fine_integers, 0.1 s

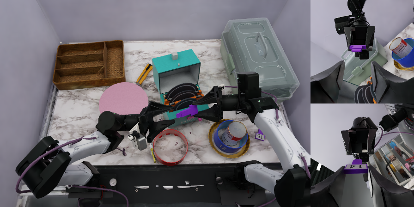R 199 -104 275, 11 96 -27, -59 -16 -79, 38. L 168 -8 278, -11 -96 27, -58 -16 -80, 45. Camera -156 38 956, 48 0 -88, -1 -100 -1
19880,-10389,27531,-17372,6545,3495,3773,16765,-798,27804,3837,-15796,20049,4504

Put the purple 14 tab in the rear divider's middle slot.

19851,-10388,27533,-17366,6549,3528,0,16890,-938,27839,3875,-15765,19939,4605
